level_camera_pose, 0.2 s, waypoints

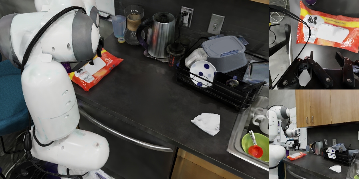R -195 745 888, 1 100 0, 48 -1 88, 65. Camera 1014, 0 74 68, 100 0 0
R451686472501600500548499588065

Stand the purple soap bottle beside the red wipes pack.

R443677475500600500544500590058
